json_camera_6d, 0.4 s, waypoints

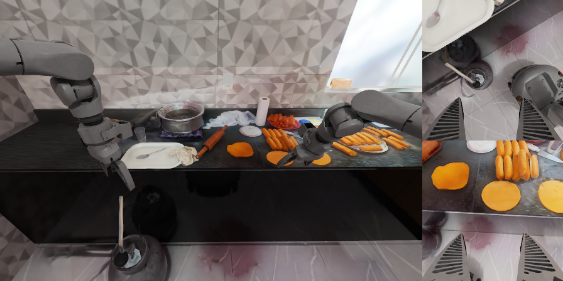R 374 110 783, -3 52 86, 100 -4 6, 119. L -330 143 616, 1 83 56, 86 28 -43, 119. Base. Camera 620, 0 -84 -55
{"right": {"position": [0.374, 0.110, 0.783], "rotation": [-0.071, -0.855, 0.513, 0.997, -0.044, 0.064], "gripper": 0.119}, "left": {"position": [-0.330, 0.143, 0.616], "rotation": [0.515, -0.483, 0.708, 0.857, 0.280, -0.432], "gripper": 0.119}, "base": [0.000, 0.000, 0.000]}

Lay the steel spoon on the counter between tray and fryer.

{"right": {"position": [0.374, 0.110, 0.783], "rotation": [-0.075, -0.847, 0.526, 0.997, -0.049, 0.062], "gripper": 0.119}, "left": {"position": [-0.330, 0.143, 0.616], "rotation": [0.512, -0.487, 0.707, 0.859, 0.276, -0.432], "gripper": 0.119}, "base": [0.017, 0.000, 0.000]}
